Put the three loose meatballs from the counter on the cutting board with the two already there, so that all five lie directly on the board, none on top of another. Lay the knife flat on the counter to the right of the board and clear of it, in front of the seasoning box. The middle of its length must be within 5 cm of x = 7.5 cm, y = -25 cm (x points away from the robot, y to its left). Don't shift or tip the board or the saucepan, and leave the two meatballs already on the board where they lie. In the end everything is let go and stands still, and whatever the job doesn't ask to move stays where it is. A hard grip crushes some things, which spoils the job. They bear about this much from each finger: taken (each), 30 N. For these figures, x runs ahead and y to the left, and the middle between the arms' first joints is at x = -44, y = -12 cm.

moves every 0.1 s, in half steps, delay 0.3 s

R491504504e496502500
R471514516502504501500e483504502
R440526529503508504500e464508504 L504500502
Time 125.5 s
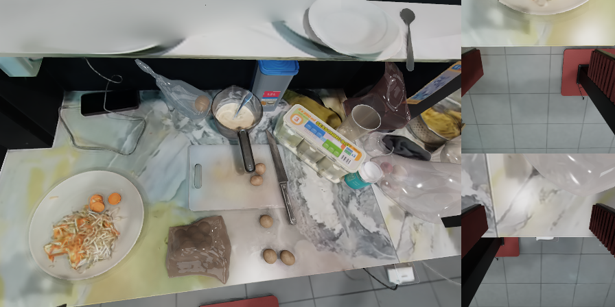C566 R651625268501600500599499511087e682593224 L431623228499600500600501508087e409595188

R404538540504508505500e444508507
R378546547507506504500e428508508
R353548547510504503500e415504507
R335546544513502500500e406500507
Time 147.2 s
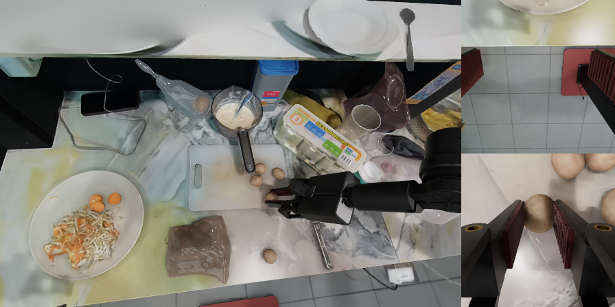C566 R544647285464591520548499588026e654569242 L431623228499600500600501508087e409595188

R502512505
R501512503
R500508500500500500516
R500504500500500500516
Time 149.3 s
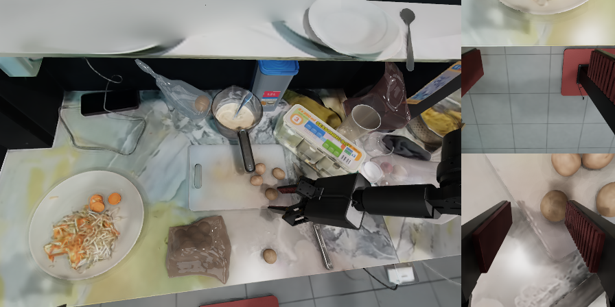C566 R544643275465591521549499587050e655570241 L431623228499600500600501508087e409595188

R489490422e490520488
R495496466e494510495
R499498493
hold
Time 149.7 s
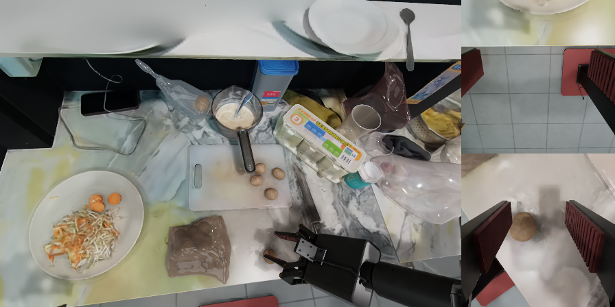C566 R540641250464591521548499588050e653575238 L431623228499600500600501508087e409595188

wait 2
R500514500500500500496
R501526498
R503528499
R503524499
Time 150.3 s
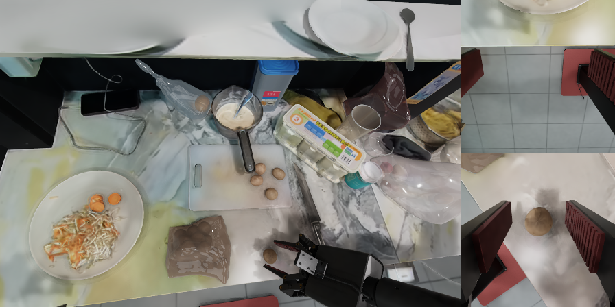C566 R540641249464591521548499588050e653577237 L431623228499600500600501508087e409595188

R501522498500500500495
R500522500500500500495
R500520500500500500495
R501518498
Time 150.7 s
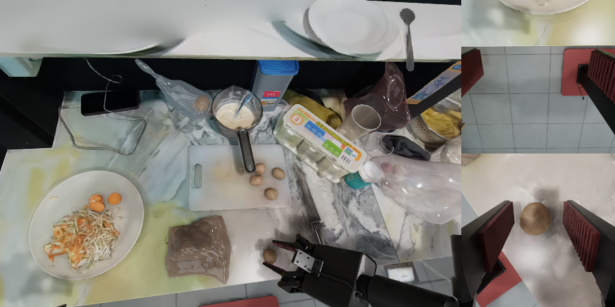C566 R541647249464591521549499587046e654579236 L431623228499600500600501508087e409595188

R501516498
R500512500500500500495
R500508500500500500495
R500504500500500500495
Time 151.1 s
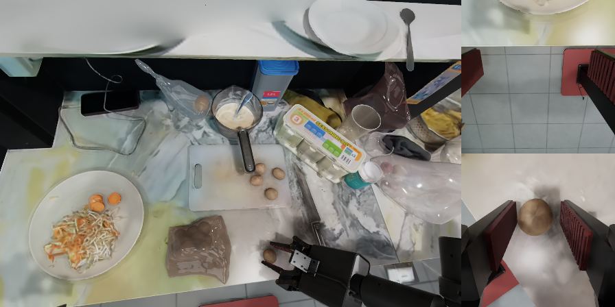C566 R541650249464591521549499587041e654580235 L431623228499600500600501508087e409595188

R500502500500500500495
R500500500500500500495
R500500500500500500495
R500500500500500500495
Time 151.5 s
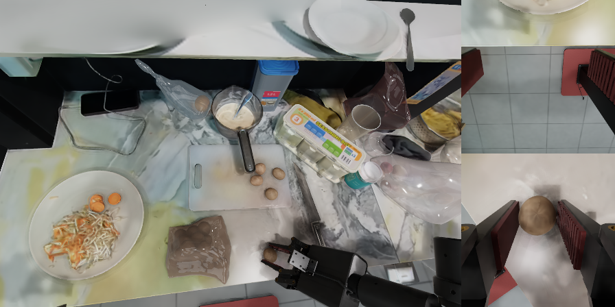C566 R541651249464591521549499587035e655581235 L431623228499600500600501508087e409595188

R500500500500500500495
R500500500500500500495
R500500500500500500495
R500500500500500500495
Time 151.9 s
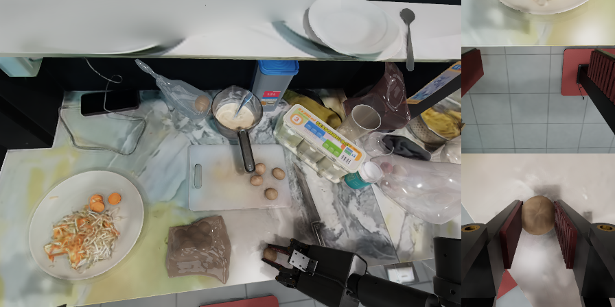C566 R541651249464591521549499587028e655581235 L431623228499600500600501508087e409595188

R500500500500500500508
R498488504
R497478505
R496474507
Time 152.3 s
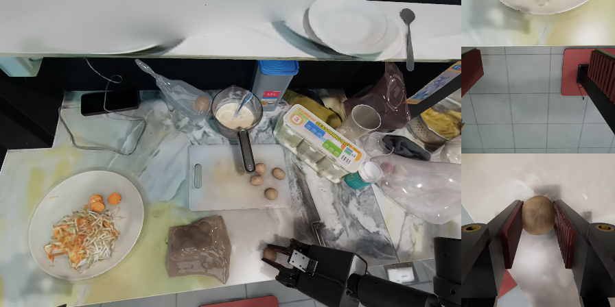C566 R541651249464591521549499587028e654581235 L431623228499600500600501508087e409595188

R495472509
R497482505
R499492502
hold
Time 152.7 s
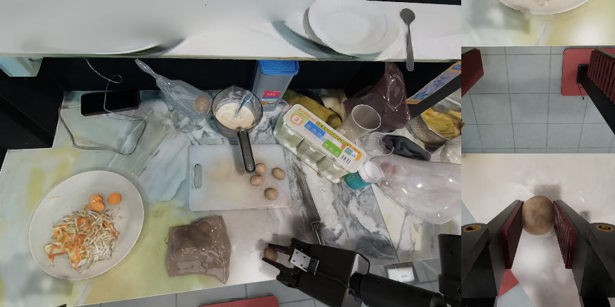C566 R540648250464591521549499587028e654579236 L431623228499600500600501508087e409595188

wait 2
R494500508e496498500
R482496531e484498501
R467492559502502501500e469496499
R456488581e457492500
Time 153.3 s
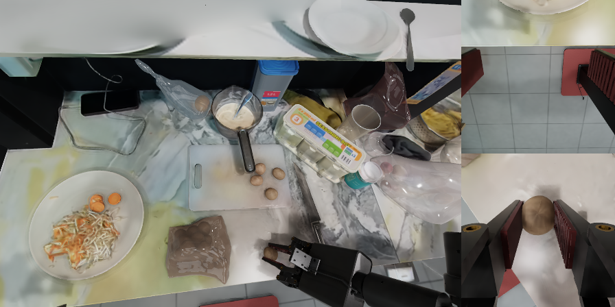C566 R540647250464591521548499588028e652578236 L431623228499600500600501508087e409595188

R450488591504504502500e446490499
R449488593e441488496
R453494586e437484494
R459500574497502501500e440482494
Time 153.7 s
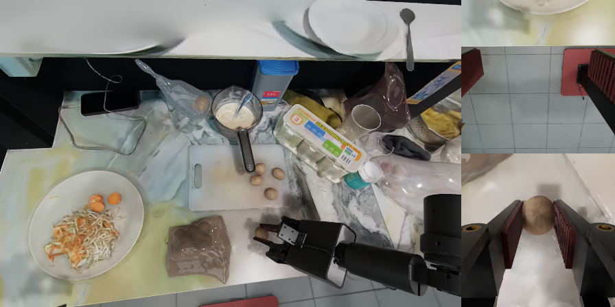C566 R532645266464590523549497587028e645577236 L431623228499600500600501508087e409595188

R467506559496500500500e443482493
R473510542e450484492
R481510528496500500500e461488493
R488506514e475492496
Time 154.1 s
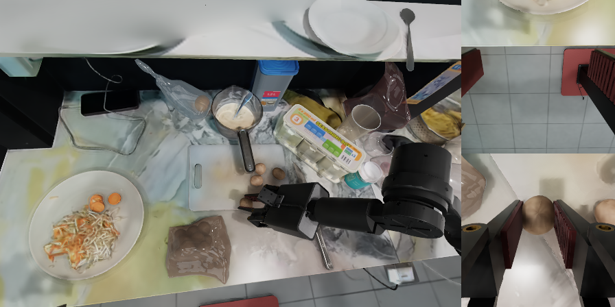C566 R525645281464590523549497587028e635574235 L431623228499600500600501508087e409595188

R495502504e488496498
hold
hold
hold
